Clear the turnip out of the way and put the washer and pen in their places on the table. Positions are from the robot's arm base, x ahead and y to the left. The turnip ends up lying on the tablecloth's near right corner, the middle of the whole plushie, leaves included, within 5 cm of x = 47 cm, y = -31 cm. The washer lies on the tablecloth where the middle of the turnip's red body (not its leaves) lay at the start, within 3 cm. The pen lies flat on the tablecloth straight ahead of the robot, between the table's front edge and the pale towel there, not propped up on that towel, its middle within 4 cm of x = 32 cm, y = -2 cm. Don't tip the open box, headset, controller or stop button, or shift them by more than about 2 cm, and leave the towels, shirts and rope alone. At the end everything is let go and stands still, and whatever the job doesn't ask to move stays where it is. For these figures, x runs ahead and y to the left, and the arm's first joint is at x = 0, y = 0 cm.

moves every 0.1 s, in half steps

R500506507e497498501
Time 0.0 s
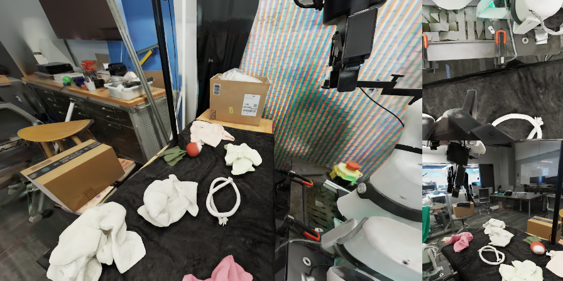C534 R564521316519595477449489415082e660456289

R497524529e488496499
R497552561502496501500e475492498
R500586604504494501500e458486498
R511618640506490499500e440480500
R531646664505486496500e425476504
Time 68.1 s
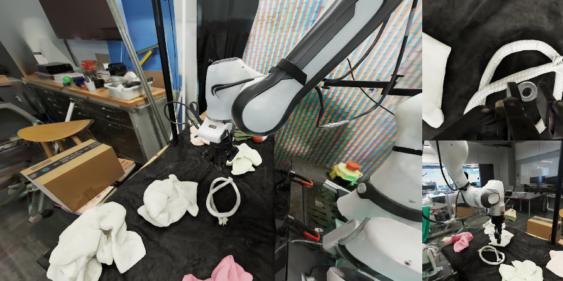C534 R510598338503600498596497527016e596457314

R437528586504540498490
R439528582502540497490
R438528584501540498490
R436528587503540499490
R439528587504538498490
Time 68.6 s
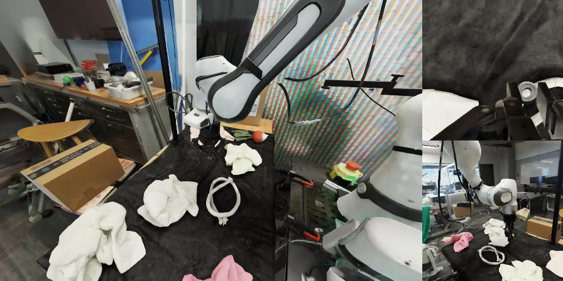C534 R501597353502600498600498505016e588462318

R438530588504540498490
R435530589504540498490
R436532587504540498490
R437532590504540498490
R436532592504540498490
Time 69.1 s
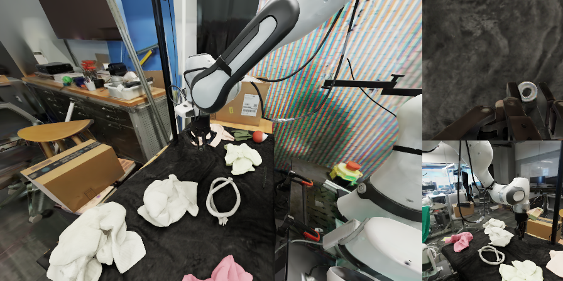C534 R491597367500600498598499482016e581468322

R438532588504540498490
R438546588504538498490
R437560586504536498490
R438572584504532498490
R450592567505524496490
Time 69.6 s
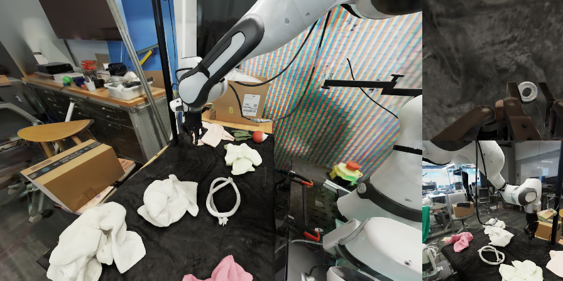C534 R482601381499600498593500463016e573477327

R460602552505516496490
R470602537505510496490
R475590529504508498490
R477578523506506499490
R480568523506506502490
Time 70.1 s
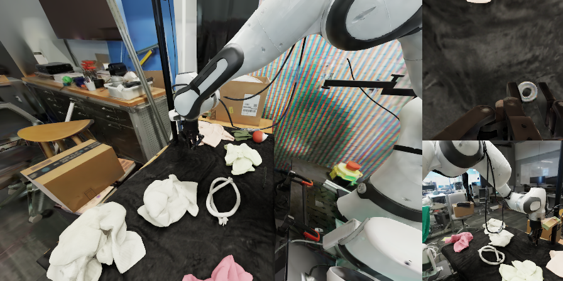C534 R479613385501600497591498459016e566487331

R481560521506506502490
R482554519506504502490
R484550516506504502490
R484550516506504502490
R485550514506504502490
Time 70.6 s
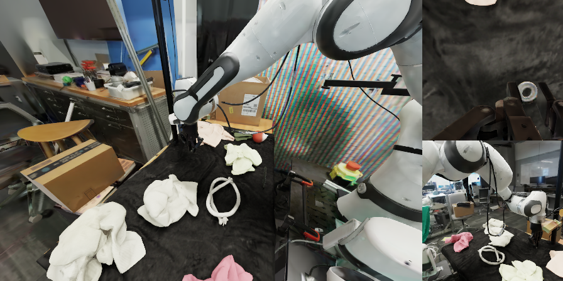C534 R479617385502600497591497459016e565490332

R485552514508504503490
R487548513508504503490
R487542513505504503490
R488536511505504503490
R488532511505504503490
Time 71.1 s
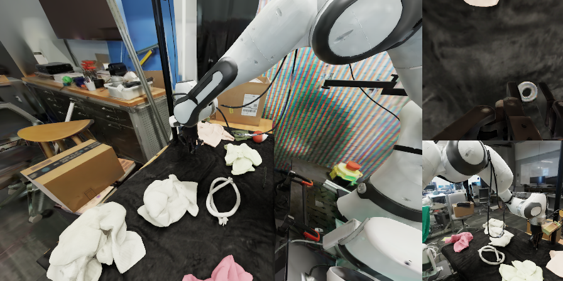C534 R479619386501600497591498459016e564492332

R488532511506504502490
R488532511506504502516
R489530509506504502516
R493522507504502501516
R497512505503500499508
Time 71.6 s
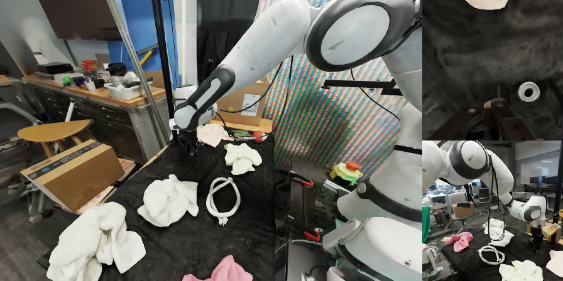C534 R477623387500600499590499457032e562495332

hold
R501496503
R502496501
R504496501
R504496501
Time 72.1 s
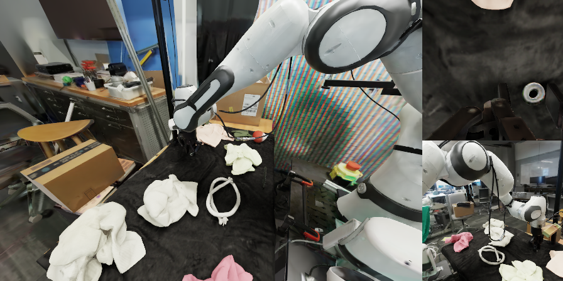C534 R476624387500600500590500457032e562495332

R506498499
R506498499
R504498498
R504498498
R504498498
R504498498
R504498498
R504498498
R504498498
R504498498
R504496498
R503496499
R501496498
R501496498
R501496498
R503496499
R502496501
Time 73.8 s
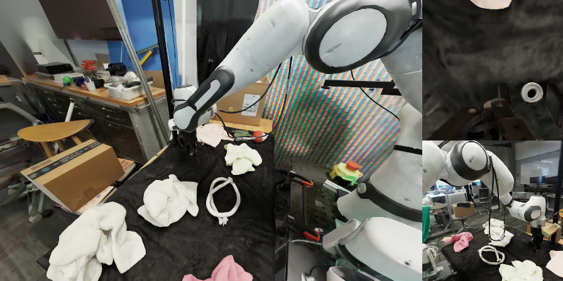C534 R477624387501600500591499458032e562495332

hold
hold
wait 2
R501480498
R501458498
R505422496500500500511
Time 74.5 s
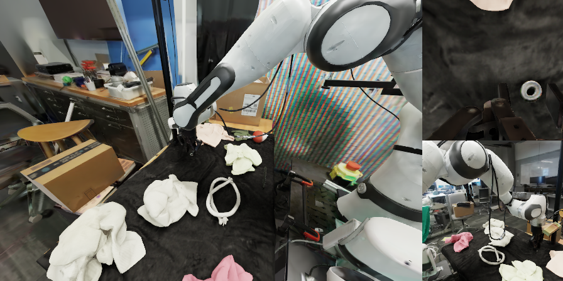C534 R477622387501600500591499457032e562495332

R510394492500500500511
R519376489500500500530
R528368483499500502521
R532374481499502502538
R535384478500502500529
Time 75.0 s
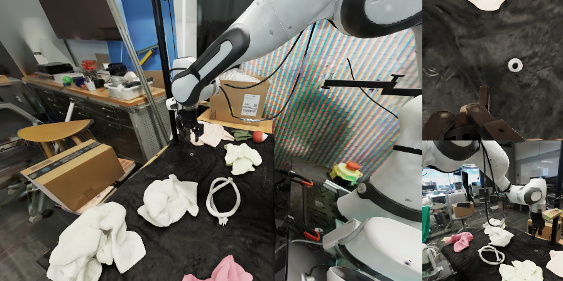C534 R478598387500600500590500457067e570482329

R528424483500500500520
R519462486500500500510
R513492492
R508508496
R503510499
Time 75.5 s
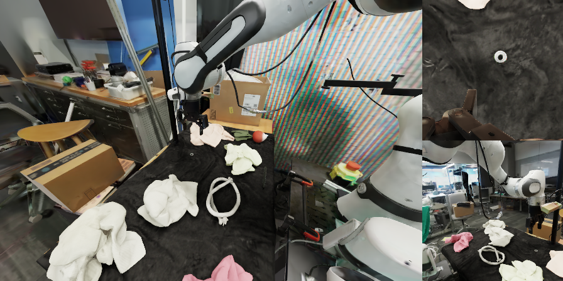C534 R481590385500600500590499457082e574475326

R497506501
R494504501
R493502503
R493502503
R495502504
R495502504
R497502505
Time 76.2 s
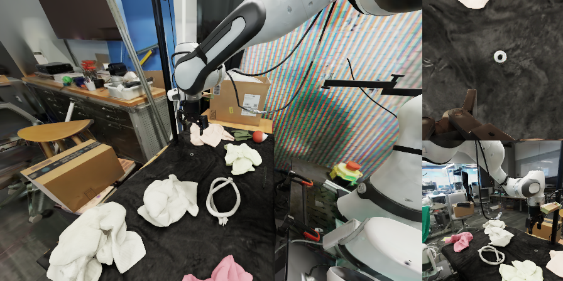C534 R482590384500600500590499457082e574475326

R498502503
hold
hold
hold
hold
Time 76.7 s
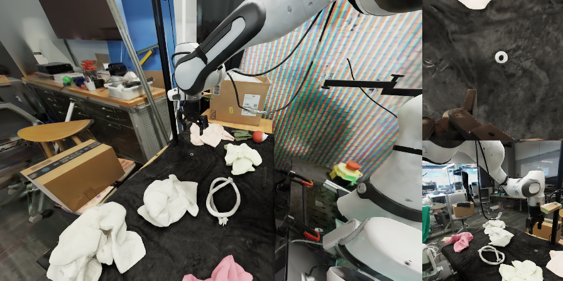C534 R481590385500600500590500457082e574475326

hold
hold
hold
hold
hold
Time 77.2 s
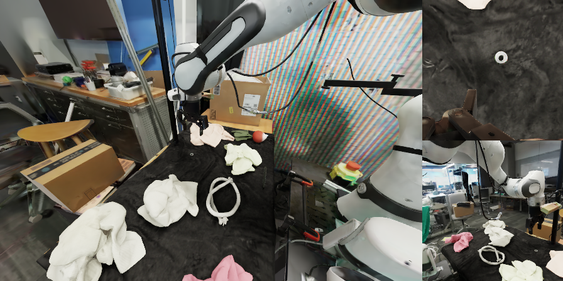C534 R481590385500600500590500457082e574475326

hold
hold
hold
hold
hold
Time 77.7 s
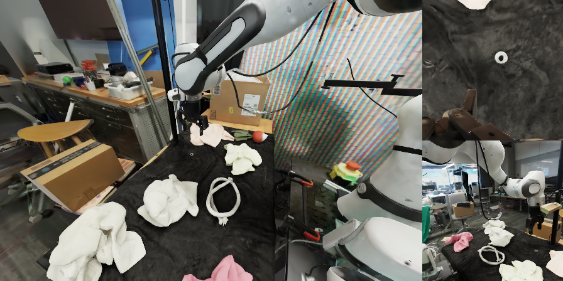C534 R481591385500600500590500457082e574475326

done
